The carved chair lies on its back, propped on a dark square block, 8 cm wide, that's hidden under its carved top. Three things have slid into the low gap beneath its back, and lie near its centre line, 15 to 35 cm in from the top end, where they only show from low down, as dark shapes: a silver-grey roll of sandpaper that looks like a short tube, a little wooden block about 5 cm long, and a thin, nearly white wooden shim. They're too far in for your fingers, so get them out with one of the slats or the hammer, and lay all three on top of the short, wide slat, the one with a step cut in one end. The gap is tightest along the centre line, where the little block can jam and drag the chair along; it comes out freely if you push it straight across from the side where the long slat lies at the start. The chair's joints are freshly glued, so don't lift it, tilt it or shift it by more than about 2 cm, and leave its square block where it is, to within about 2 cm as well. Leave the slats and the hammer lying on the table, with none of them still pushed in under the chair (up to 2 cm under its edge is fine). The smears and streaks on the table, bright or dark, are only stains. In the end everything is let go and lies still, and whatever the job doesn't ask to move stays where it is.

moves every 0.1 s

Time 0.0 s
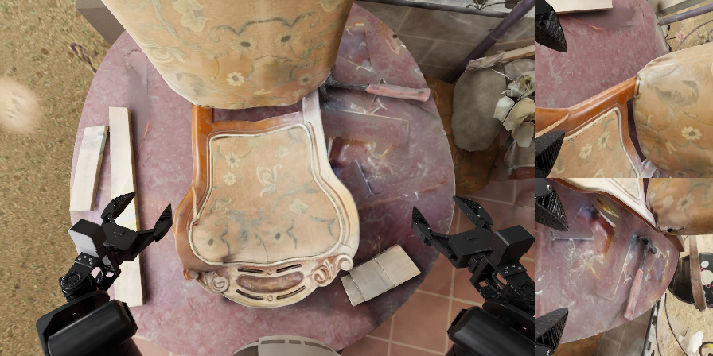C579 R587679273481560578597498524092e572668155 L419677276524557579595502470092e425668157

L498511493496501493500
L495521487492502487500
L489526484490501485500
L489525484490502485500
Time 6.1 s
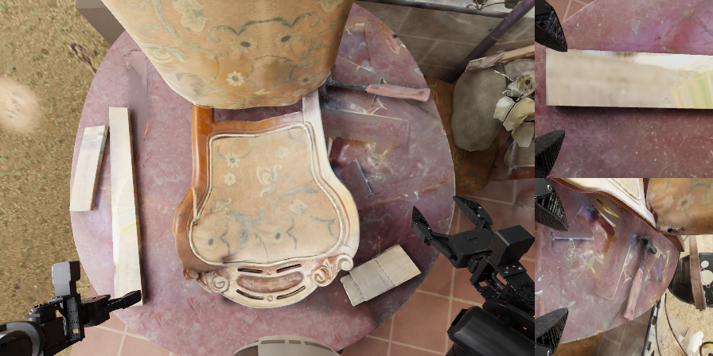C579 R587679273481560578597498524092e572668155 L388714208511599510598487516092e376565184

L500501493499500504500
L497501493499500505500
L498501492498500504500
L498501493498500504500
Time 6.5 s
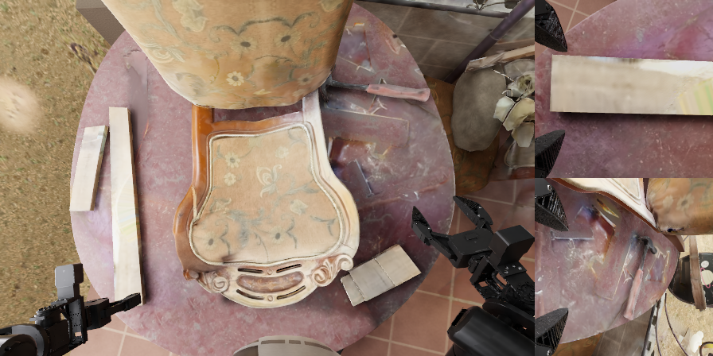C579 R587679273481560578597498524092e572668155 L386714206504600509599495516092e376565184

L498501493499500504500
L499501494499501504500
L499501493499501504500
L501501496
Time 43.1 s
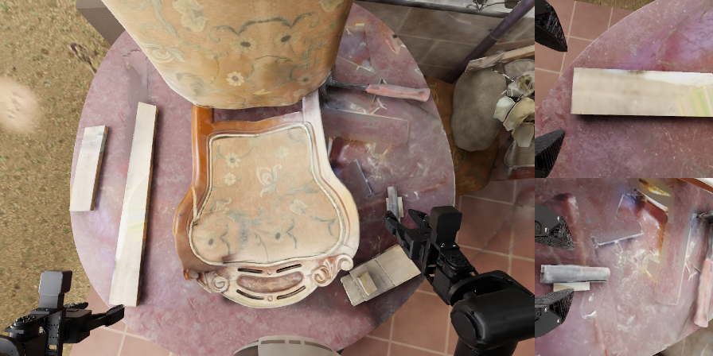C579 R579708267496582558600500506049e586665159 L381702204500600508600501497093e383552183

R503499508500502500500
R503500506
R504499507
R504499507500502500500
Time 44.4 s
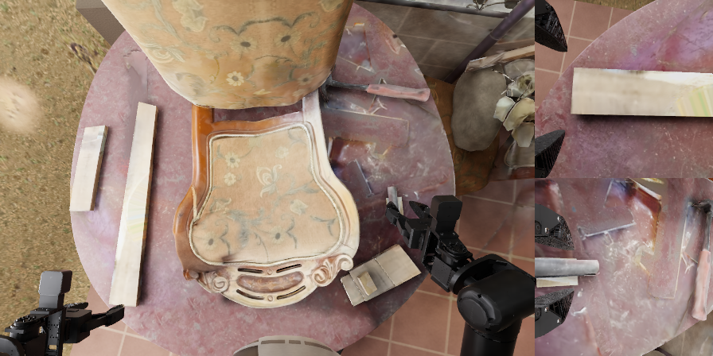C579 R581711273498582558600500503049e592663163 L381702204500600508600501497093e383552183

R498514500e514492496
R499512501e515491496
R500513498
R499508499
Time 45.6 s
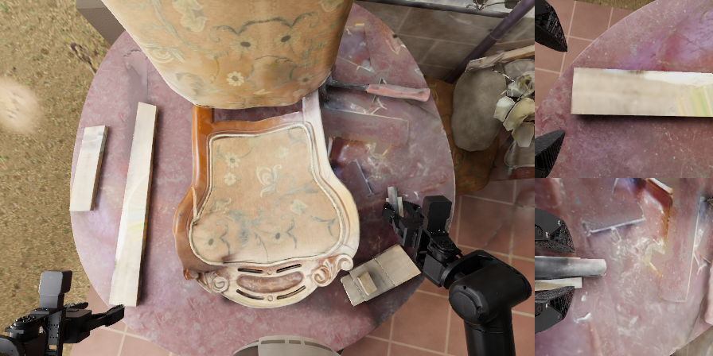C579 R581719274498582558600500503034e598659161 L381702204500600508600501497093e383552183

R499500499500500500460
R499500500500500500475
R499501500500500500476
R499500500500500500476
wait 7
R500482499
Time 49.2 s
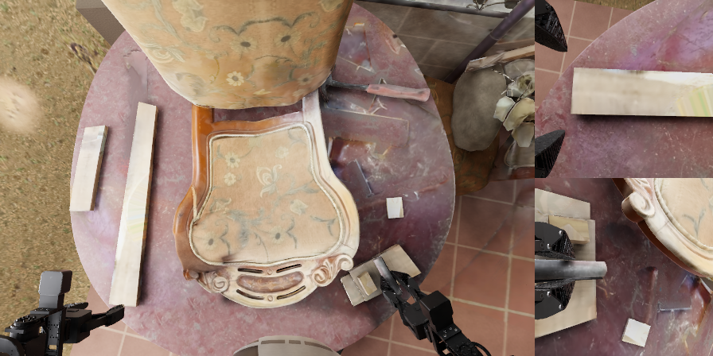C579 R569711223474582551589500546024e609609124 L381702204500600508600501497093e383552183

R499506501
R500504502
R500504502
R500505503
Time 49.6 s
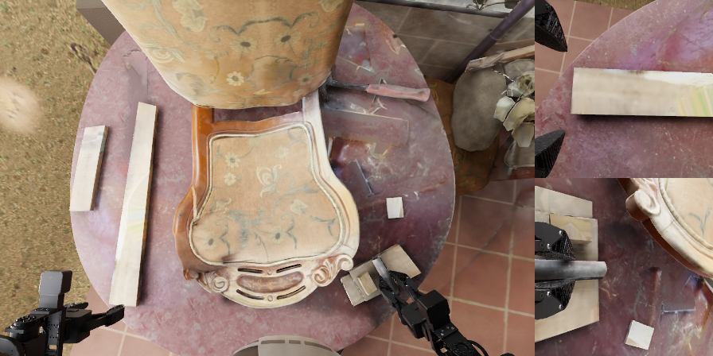C579 R568714223473582551589500546024e610611124 L381702204500600508600501497093e383552183

R500505503
R500504503
R500502502501499500514
R500500502501499500511
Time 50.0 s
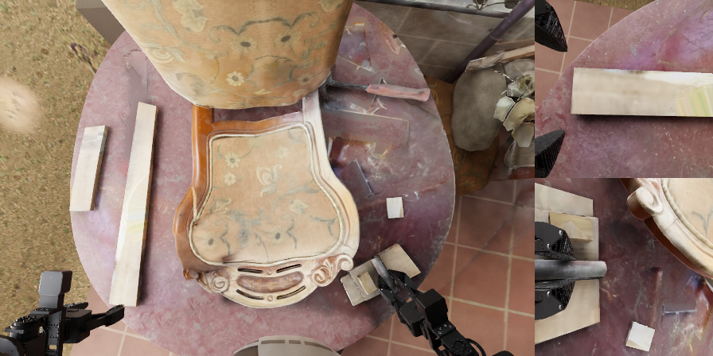C579 R568715223473582551589500546027e610612125 L381702204500600508600501497093e383552183

R501500501500499500509
hold
R500499502
hold
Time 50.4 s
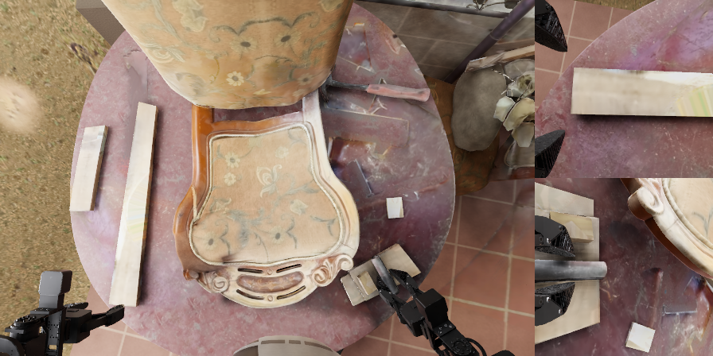C579 R568715223473582551588500547033e610612125 L381702204500600508600501497093e383552183

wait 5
R499481504
R499461508500501500500
R504469522500505499530
R510488532499509499530
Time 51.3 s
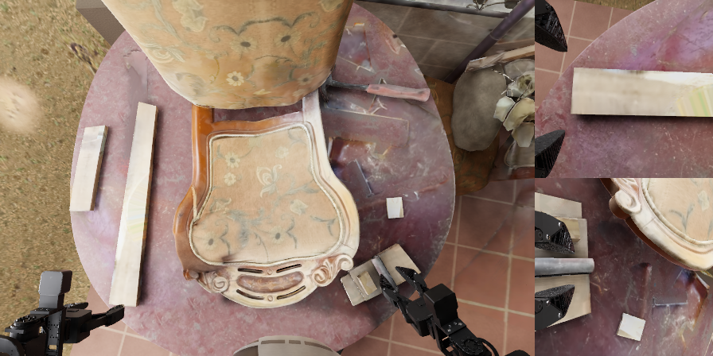C579 R569706228476584549591502542046e610614126 L381702204500600508600501497093e383552183

R511494540501509499523
R512497541501509499509
R512501539500510499500
R511502540500510500500
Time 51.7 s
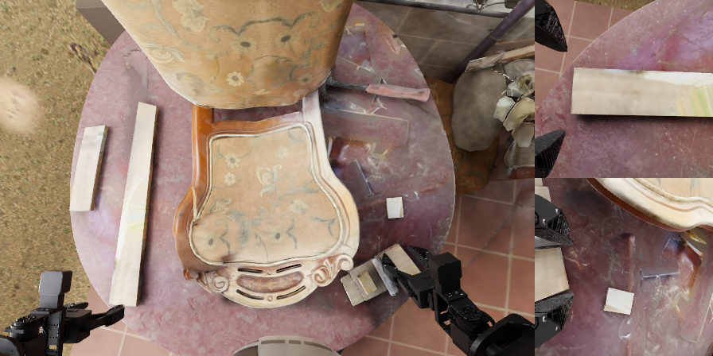C579 R575706242485585551596500528062e611631137 L381702204500600508600501497093e383552183

R506501528500506500500
R507503527500506500500
R508509529499508500500
R510510534499509500500
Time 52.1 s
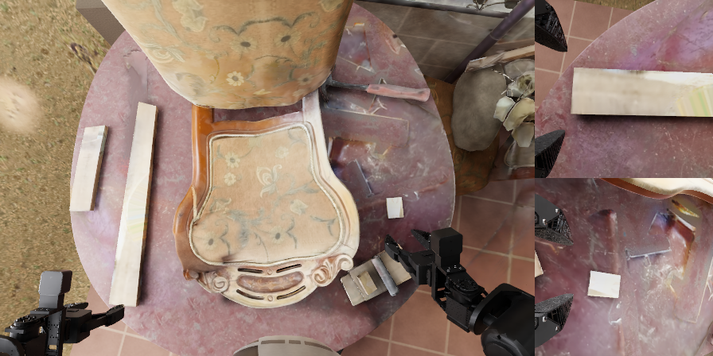C579 R579709254491586551598500518062e611642148 L381702204500600508600501497093e383552183

R505507524499506501500
R504506520500505500500
R504508517499505500500
R502508515499504501500e501505516
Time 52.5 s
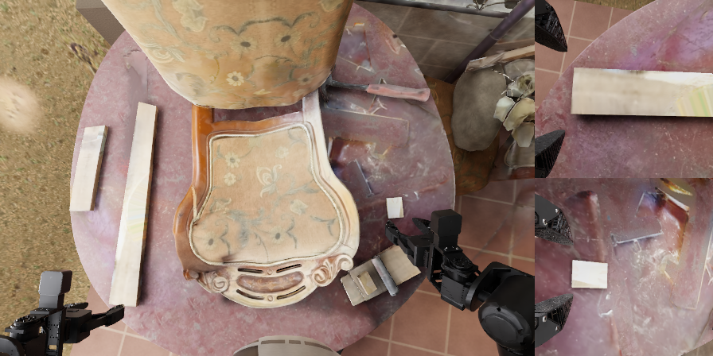C579 R581712262495586551599500510062e609649157 L381702204500600508600501497093e383552183

R502506513500504500500e503501513
R503506509
R501505507499502500500
R501503506
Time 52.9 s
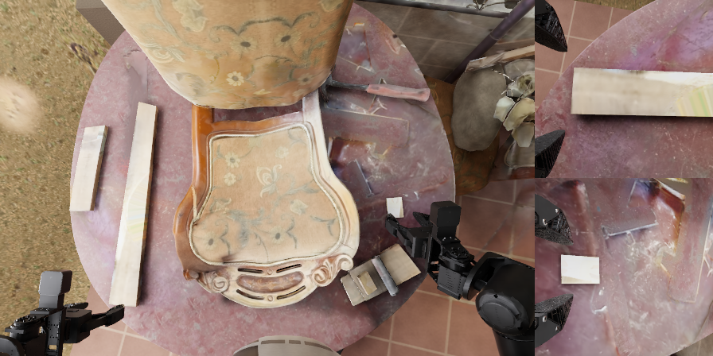C579 R583713266498586551600499506062e610650161 L381702204500600508600501497093e383552183

R500503505499502501500
R500504504
R501504505e503499504
R501504504500502500500e503498504
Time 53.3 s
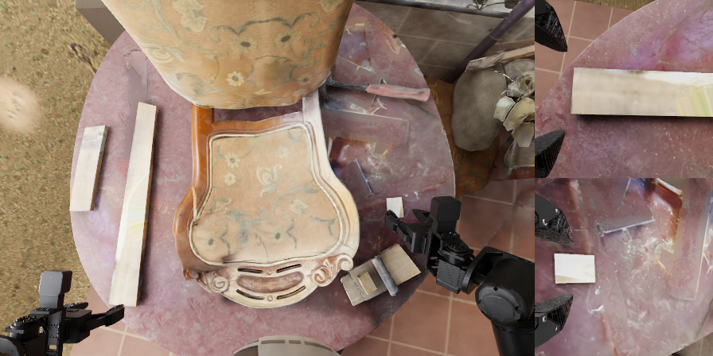C579 R583714268498586550600500504062e610650163 L381702204500600508600501497093e383552183

R500503502
R498502500
hold
hold
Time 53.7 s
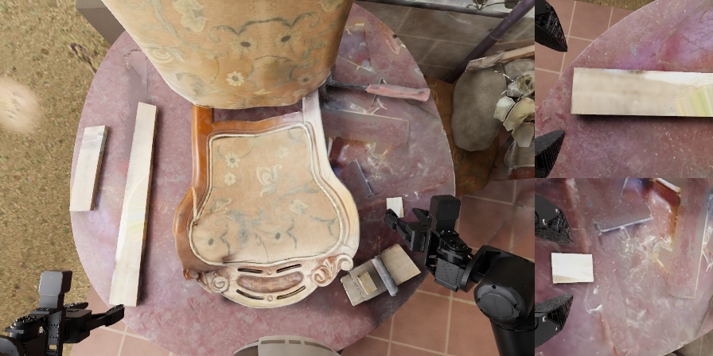C579 R583715268499586550600500503062e610650164 L381702204500600508600501497093e383552183

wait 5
R500503500
R500505501
R500506501
R500504501
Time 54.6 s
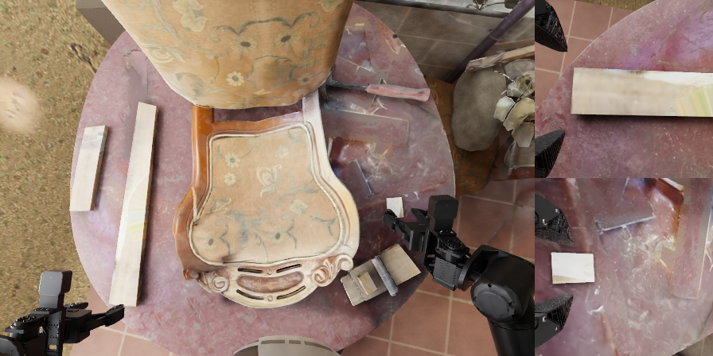C579 R583717269499587550600500503062e610650164 L381702204500600508600501497093e383552183

R500504501
R500504502
R499505502
R499504502
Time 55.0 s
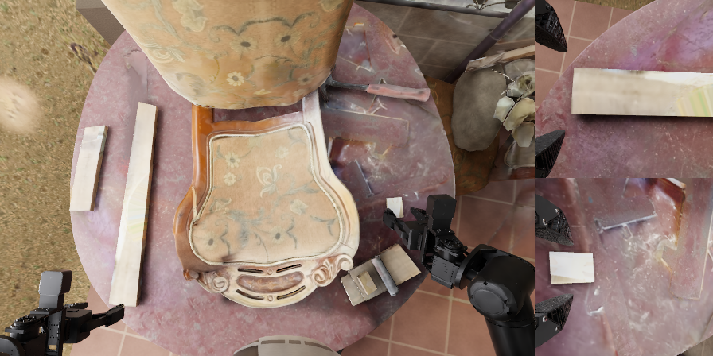C579 R583718269499587550600500503062e610651164 L381702204500600508600501497093e383552183

R499504501
R500505502500499500500
R500506502
R501503501
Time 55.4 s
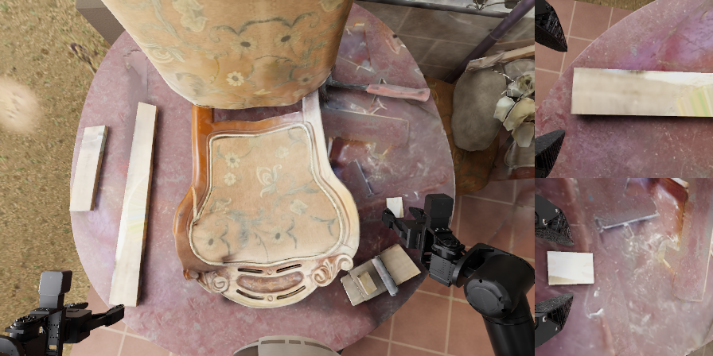C579 R583720270498587550600500504062e610651165 L381702204500600508600501497093e383552183

R500503500
R500505501
R500507500
R500504500
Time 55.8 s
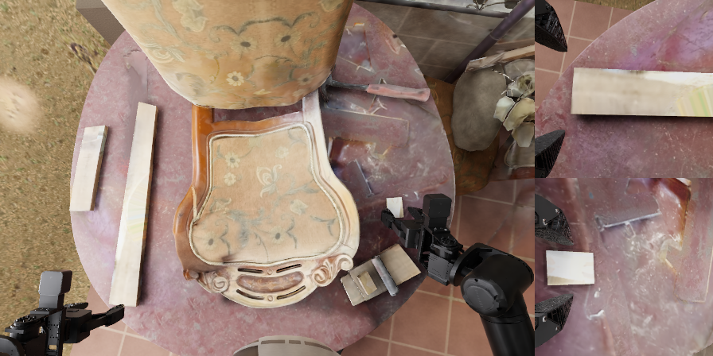C579 R583722270498587550600500504062e610651165 L381702204500600508600501497093e383552183

R500504500
R500505500
R500504499
R500504499
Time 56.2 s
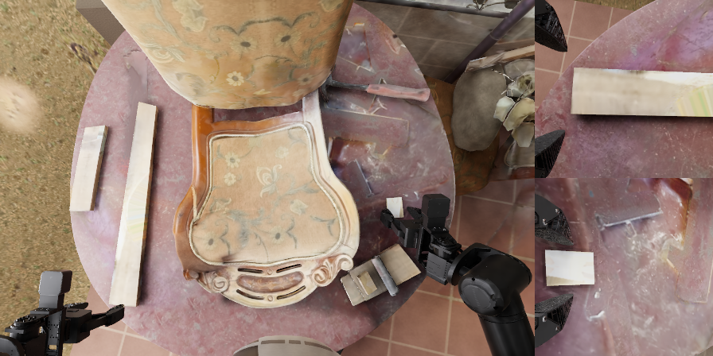C579 R583723270498586550600500504062e610651165 L381702204500600508600501497093e383552183

R500505500
R500506499
R499505499
R500505499
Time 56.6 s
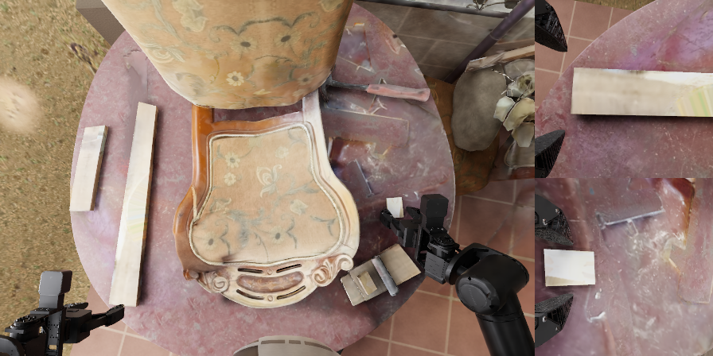C579 R583725270498586551600500504062e609651165 L381702204500600508600501497093e383552183

R500500500
R500500500
R500500500
hold
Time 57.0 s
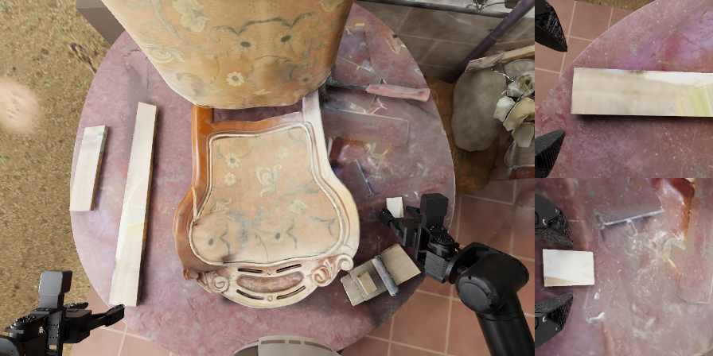C579 R583725271498586550600500504062e609651165 L381702204500600508600501497093e383552183

hold
hold
R500498500
R500497500
R501497500501500500460
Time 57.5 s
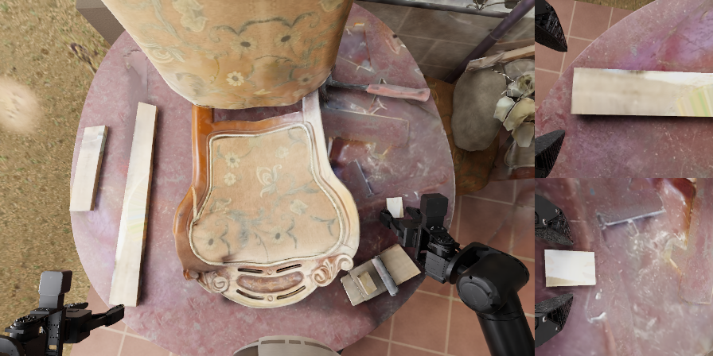C579 R583725270498587550600500504059e609651165 L381702204500600508600501497093e383552183

R501497501501500500460
R500499500500500500460
R500500500500500500460
R501500500500500500460
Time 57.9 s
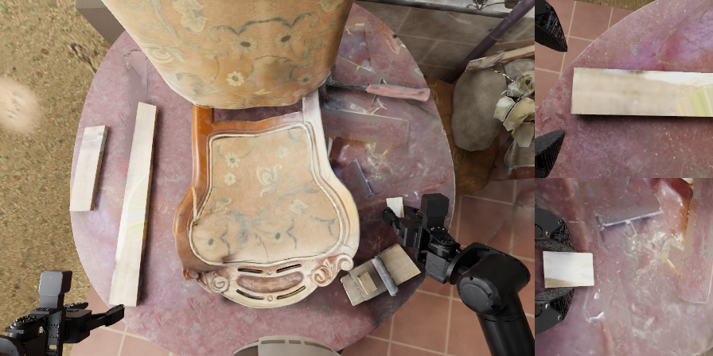C579 R583724270498586550600500504044e610651165 L381702204500600508600501497093e383552183

R501500500500500500460
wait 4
R500481500
R500462499
R501462490502496500490
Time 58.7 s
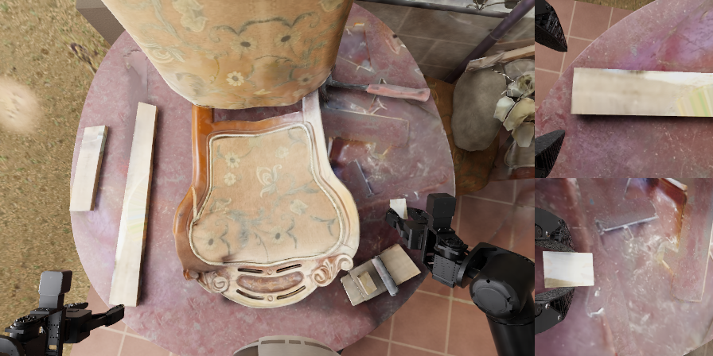C579 R583716269497587550600500505044e611649164 L381702204500600508600501497093e383552183

R502473479502492500490
R502486472500492499490
R502493470500491499490
R501497465500490499490
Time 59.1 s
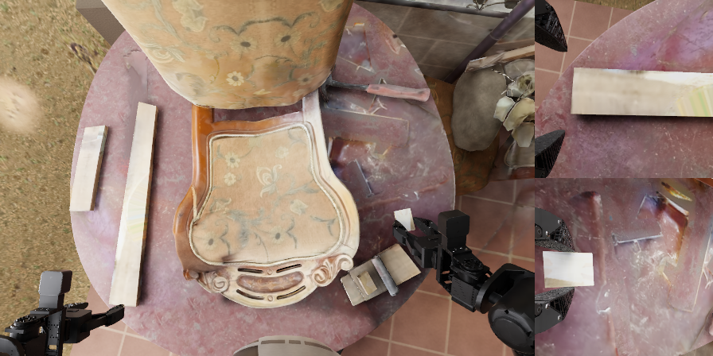C579 R583710259491586551598500518044e615641154 L381702204500600508600501497093e383552183

R502500460499489499490
R500501473499493499490
R501501473499493499490
R500498469500490500490
